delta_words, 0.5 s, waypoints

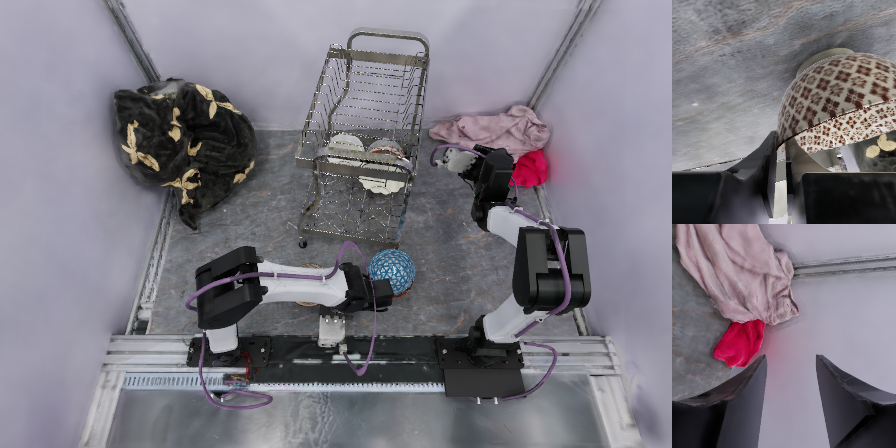R 407 774 636, 22 26 94, 27 -94 20, 40. L -38 904 327, -24 92 30, -97 -26 1, 6. Camera 955, -2 87 49, 100 3 0

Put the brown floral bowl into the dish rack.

R right 0 tipaway 0 open 1 L left 4 up 35 near 6 tipnear 2 tipleft 1 close 6
